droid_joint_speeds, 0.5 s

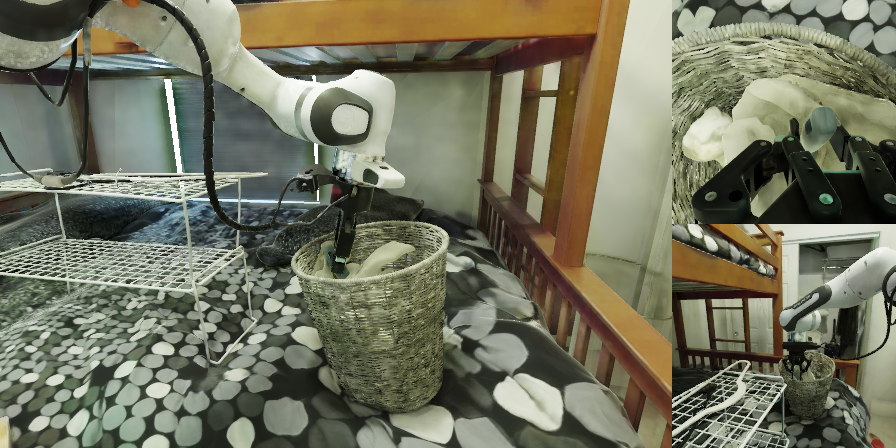R joints 18 33 -15 -87 15 110 35, 652 100 218, -17 10 -98, 60 80 -2, 34. Camera 219 -467 524, 58 76 -30, 79 -61 -1

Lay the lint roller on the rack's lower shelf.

[-0.01, 0.00, 0.01, 0.00, -0.01, 0.00, 0.00, 0.62]
